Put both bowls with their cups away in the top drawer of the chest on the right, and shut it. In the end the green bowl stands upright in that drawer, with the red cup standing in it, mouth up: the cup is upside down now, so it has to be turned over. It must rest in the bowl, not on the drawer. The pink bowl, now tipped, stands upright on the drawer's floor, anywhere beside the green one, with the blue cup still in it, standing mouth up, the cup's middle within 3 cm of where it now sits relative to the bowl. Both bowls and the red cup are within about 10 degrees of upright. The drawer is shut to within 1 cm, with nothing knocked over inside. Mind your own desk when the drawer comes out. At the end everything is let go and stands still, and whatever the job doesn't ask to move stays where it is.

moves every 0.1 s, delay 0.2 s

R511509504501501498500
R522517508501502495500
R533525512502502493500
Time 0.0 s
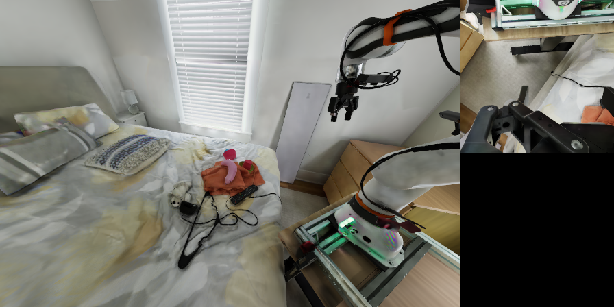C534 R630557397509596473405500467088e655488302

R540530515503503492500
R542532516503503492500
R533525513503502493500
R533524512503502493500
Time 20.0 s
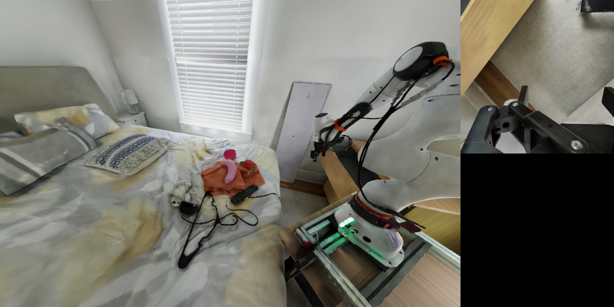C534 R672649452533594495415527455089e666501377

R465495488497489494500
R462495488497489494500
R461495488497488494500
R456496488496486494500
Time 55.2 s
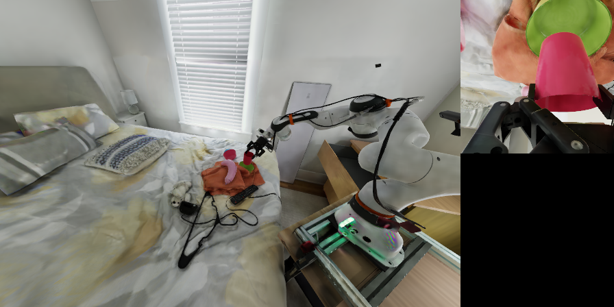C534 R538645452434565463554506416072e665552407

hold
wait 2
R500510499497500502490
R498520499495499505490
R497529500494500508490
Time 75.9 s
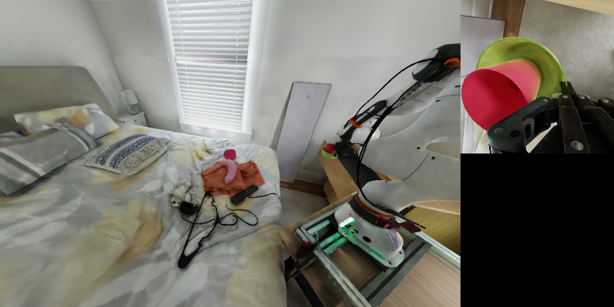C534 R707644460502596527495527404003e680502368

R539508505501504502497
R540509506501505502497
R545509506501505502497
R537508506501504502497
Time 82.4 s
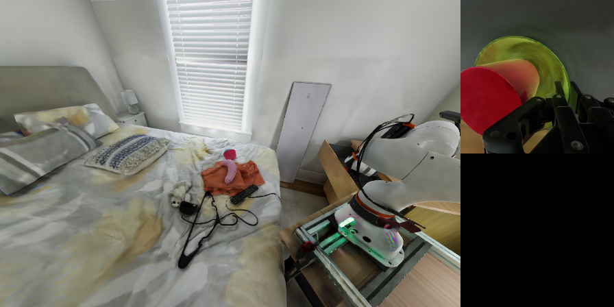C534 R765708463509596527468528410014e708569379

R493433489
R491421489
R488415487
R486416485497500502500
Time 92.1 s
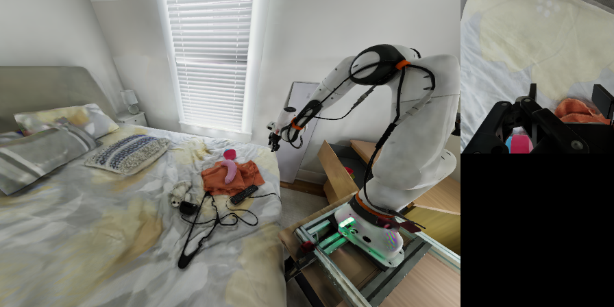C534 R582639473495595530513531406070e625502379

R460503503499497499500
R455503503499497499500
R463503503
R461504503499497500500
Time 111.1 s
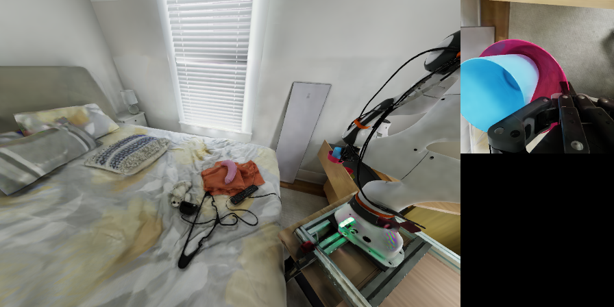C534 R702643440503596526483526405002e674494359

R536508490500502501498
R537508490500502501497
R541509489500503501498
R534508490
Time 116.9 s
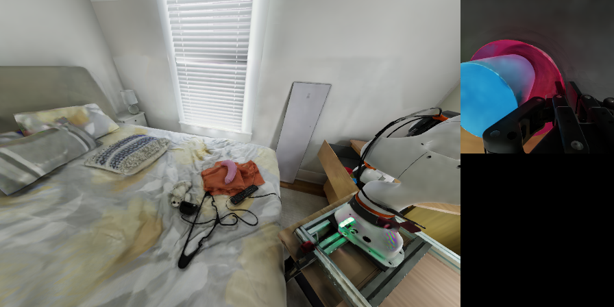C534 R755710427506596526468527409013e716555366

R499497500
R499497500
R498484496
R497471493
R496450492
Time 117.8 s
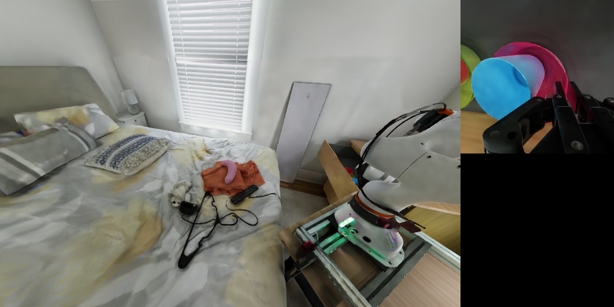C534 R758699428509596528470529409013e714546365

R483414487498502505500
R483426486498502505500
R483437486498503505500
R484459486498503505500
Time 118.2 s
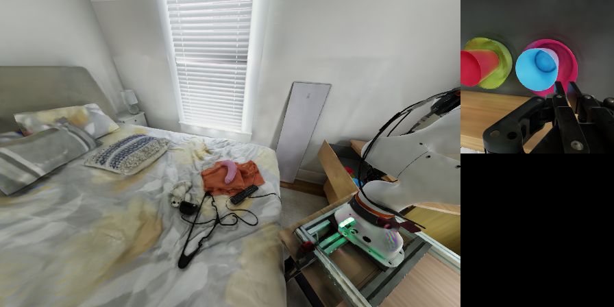C534 R759675429510595528471530409013e709527359

R485478488498503504500
R486492490498503504500
R487498492499504504500
R489500494499504504500
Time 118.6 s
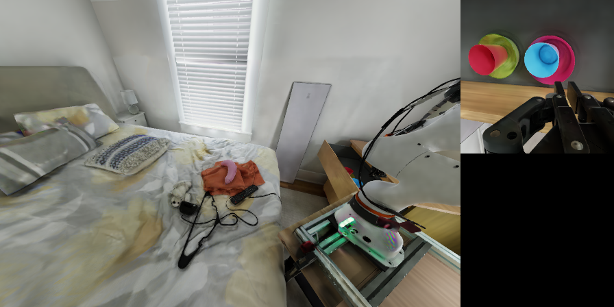C534 R758662427509596528472529409013e704516355

R492499495499504504500
R494497496499503503500
R496496497500502502500
R498496498
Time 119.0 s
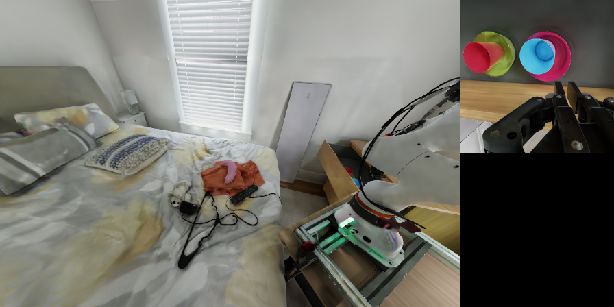C534 R756663426507596527469528409013e704515354

R499498499
hold
hold
hold
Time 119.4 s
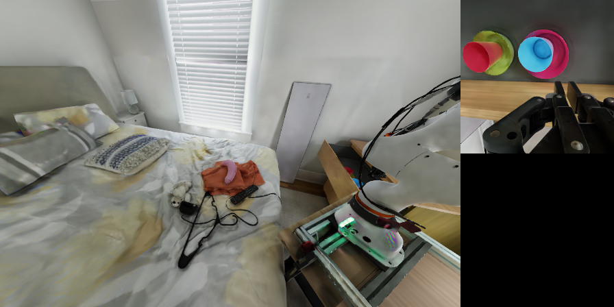C534 R755662425507596526467527409013e703514354

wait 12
R490501508497500496500
R479501514494500492500
R468501521491501488500
R459496526490502485500
R457491527490502484500
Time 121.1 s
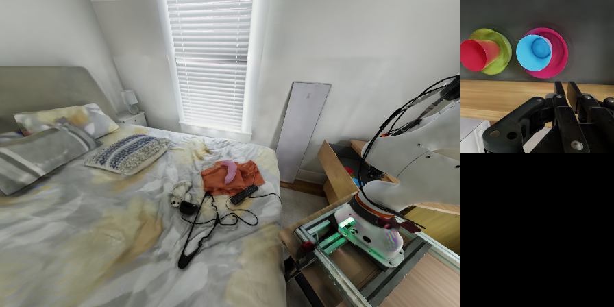C534 R752664427509597523469525408013e700514360

R458487525490502483500
R460487523491503483500
R462488521491503483500
R475491513494503487500
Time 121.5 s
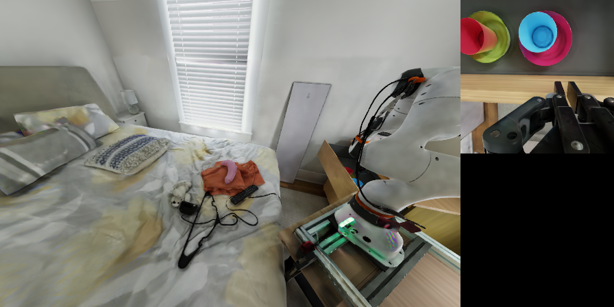C534 R739665436522597511473517405013e679513381

R478502512493503487500
R481510511491504485500
R485513510491504485500
R491524512491503484500
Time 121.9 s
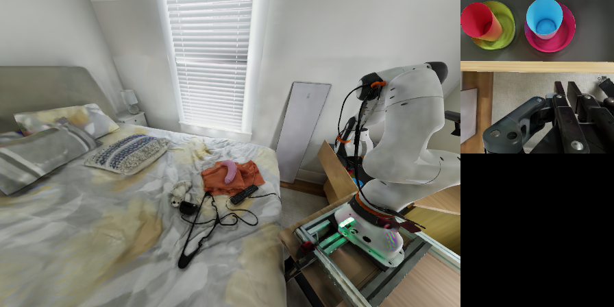C534 R727663442535594503475512404013e655515393

R499535512491502484500
R508543509491503483500
R517546507492502484500
R522545507493502485500e475570523
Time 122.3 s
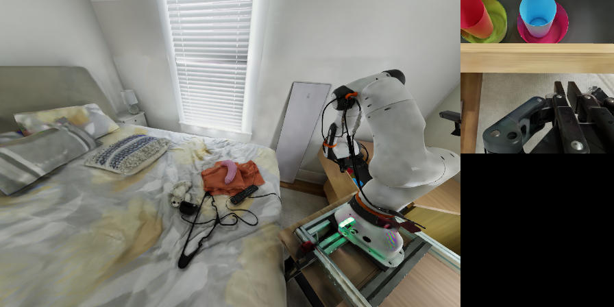C534 R721670443545589493475505403013e638526401

R527533506496501488500
R531520505498501491500
R534508503500501493500
R534500502501501496500
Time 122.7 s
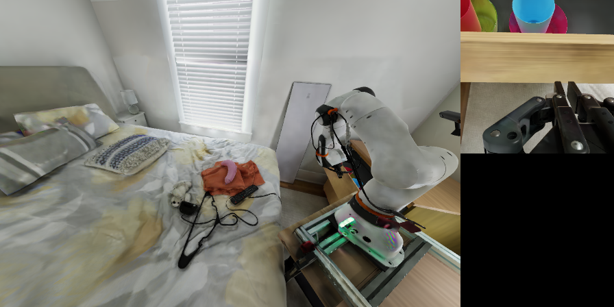C534 R724683442554583486475500403013e631542407

R536497501502502497500
R539497500
R500500500500500500500
R500500500
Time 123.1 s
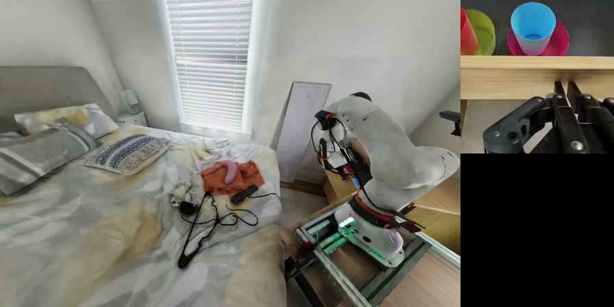C534 R731685440557580484473500404013e633547409

R498500501
R498499501
hold
R499498501
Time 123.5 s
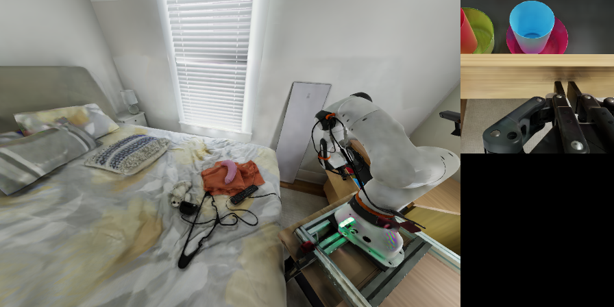C534 R731685440557581484473500404013e634548409

R499498501
R503498500
R506498499
R511498498
R515499497
R523499495
R530499494
R542499491
R553500488
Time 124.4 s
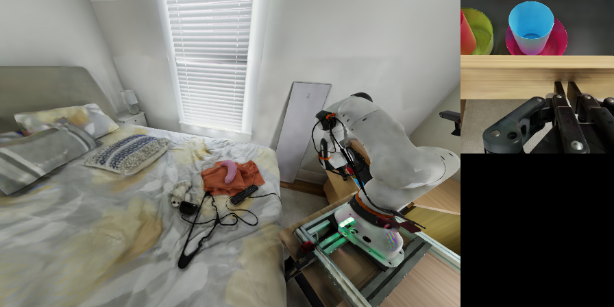C534 R733685439557581484473499404013e635548409

R561500486
R566500485
R560500486
R559501487
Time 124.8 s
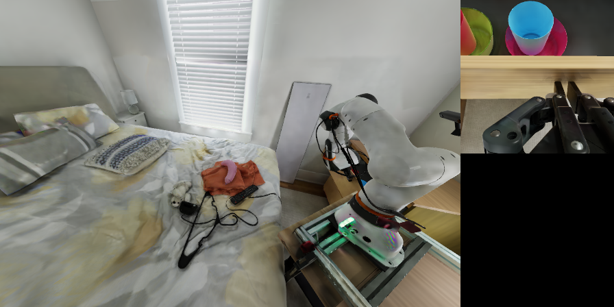C534 R742685437556581484473500404013e642549410

R557501488
R552502490
R553502490
R555502490
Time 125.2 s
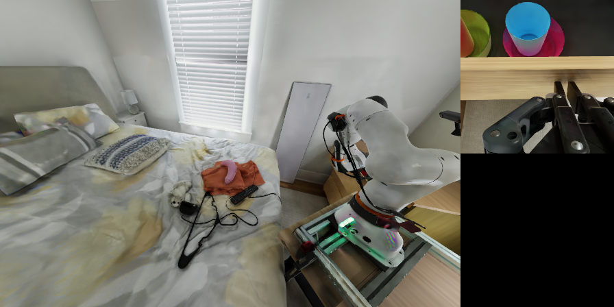C534 R757685432556581483472500404013e653550409

R552502491
R555502490
R556503489
R551503491
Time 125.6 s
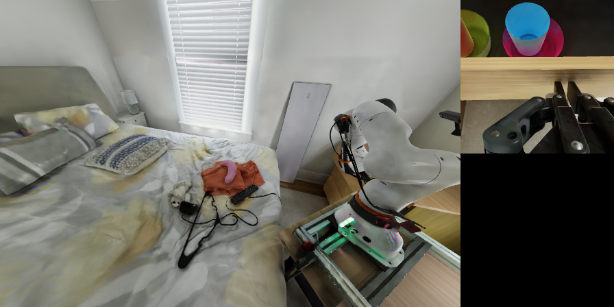C534 R769685429556581483472499404013e662552408

R547503491
R542503493
R531503496
R528503497
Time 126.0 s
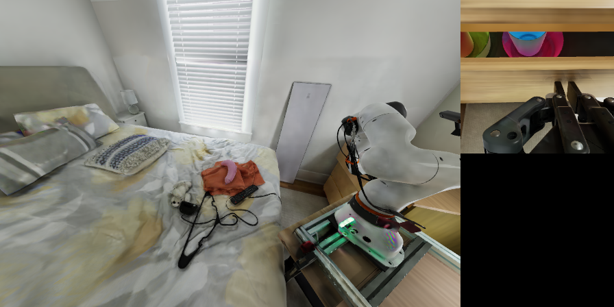C534 R781686426556581483472500404013e671555406

R525502498
R521502498
R520502499
R519502499
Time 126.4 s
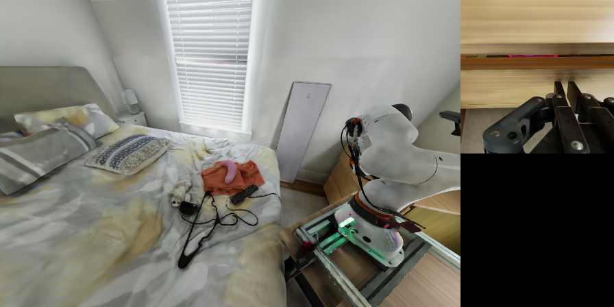C534 R787686424557581483472500404013e676556404

R518502499
R518502499
R518502499
R519502499
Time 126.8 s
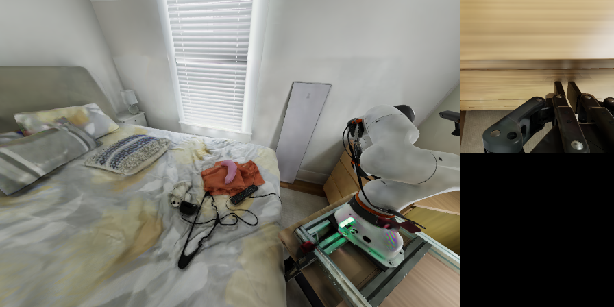C534 R789686423557581484472500404013e678557403

R521501497
R523501496
R523500496
R523499495
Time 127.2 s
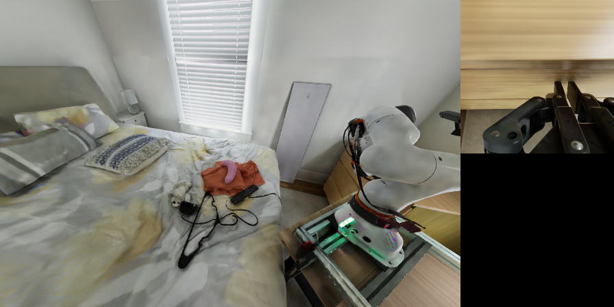C534 R790686424556581484472500404013e679557403

R523499495
R523498495
R523498495
R523498494
R523498494
R523498494
R515493497499499498540
R507488500499499498540
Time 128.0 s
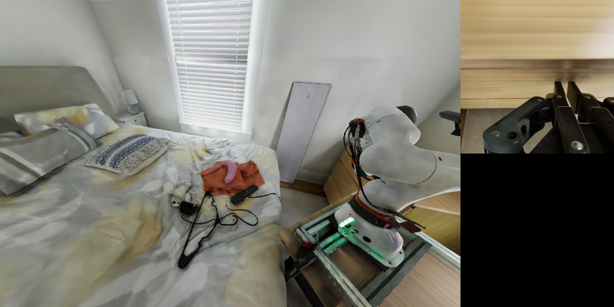C534 R790687424556581484473500404013e679557402

R494479506500499498540
R480470511500499498540
R465464514500499498540
R453462514501500498540
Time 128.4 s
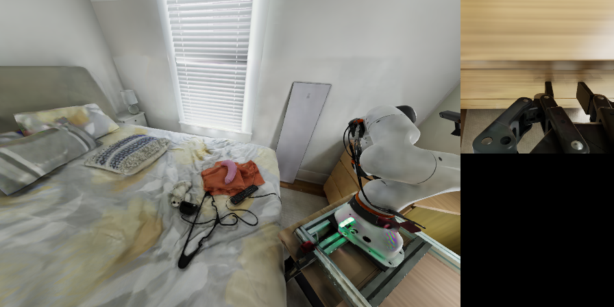C534 R790685425557581484473500404041e678556403

R453465510501501499533
R458469505501502499523
R472478498501503500514
R485485493501503500500
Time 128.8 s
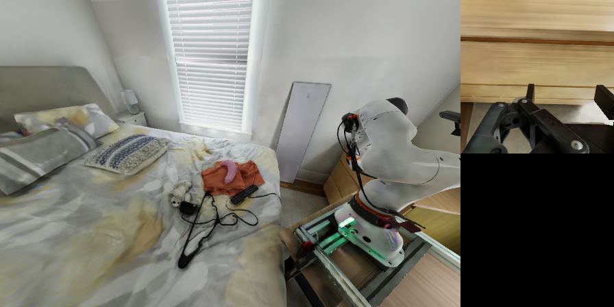C534 R779677432559580486476500403080e668550406

R494490491501503500500
R499492491501503500500
R499493494502503500500
R498493496502503500500
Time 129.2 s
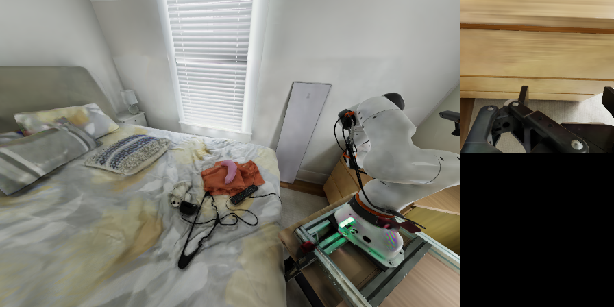C534 R774674432559580486476500403088e663546407

R498494498
R498495499
R499497500
hold
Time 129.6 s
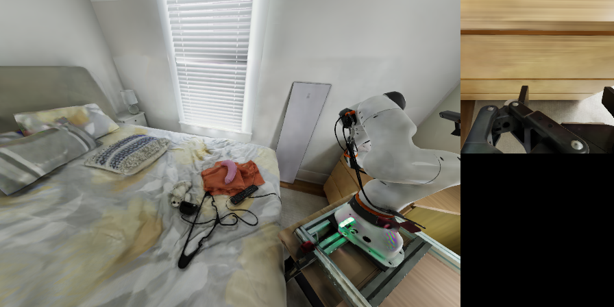C534 R774673431558580485473502404088e663545406

hold
hold
hold
hold
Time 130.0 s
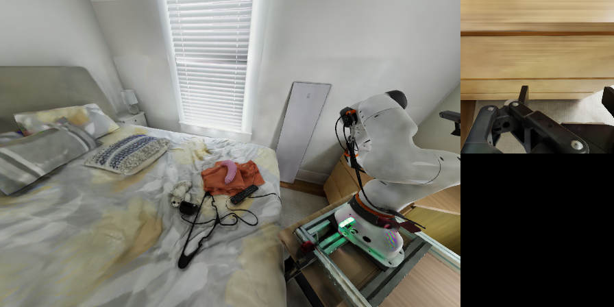C534 R774672431558580485473502404088e663543406

hold
hold
hold
hold
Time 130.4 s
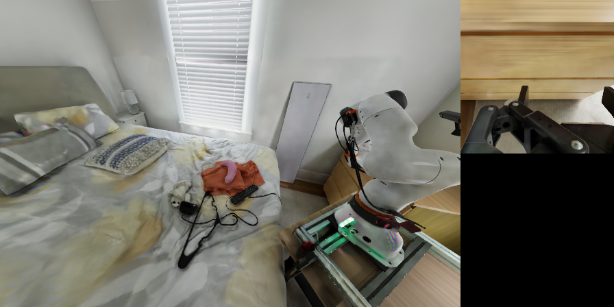C534 R774672431558580485473502404088e663543406

hold
hold
hold
hold
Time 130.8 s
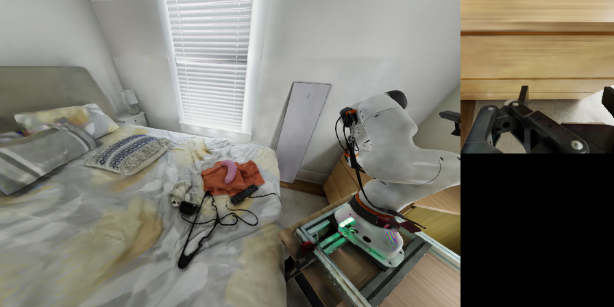C534 R774672431558580485473502404088e663543406

hold
hold
hold
hold
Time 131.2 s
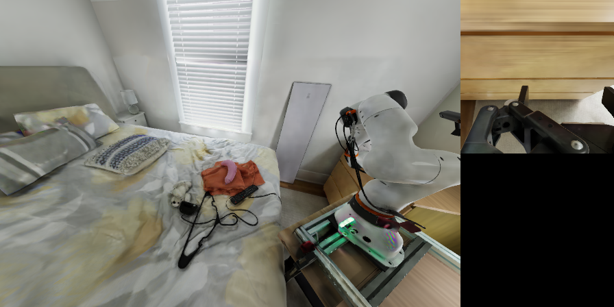C534 R774672431558580485473502404088e663543406

done
